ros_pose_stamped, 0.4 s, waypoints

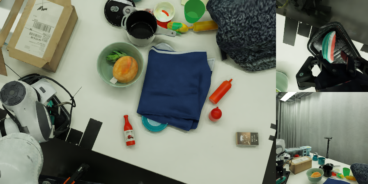R 340 268 57, 0 2 -100, -33 94 2, 69. Camera 265 -114 1322, 20 8 -98, 35 -94 0
pose: {position: {x: 0.3405, y: 0.2681, z: 0.0568}, orientation: {x: -0.168, y: 0.986, z: 0.010, w: 0.000}}
gripper: {position: 0.0689}

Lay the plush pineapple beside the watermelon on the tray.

pose: {position: {x: 0.3835, y: 0.2247, z: 0.1144}, orientation: {x: -0.127, y: 0.992, z: -0.017, w: -0.004}}
gripper: {position: 0.0683}
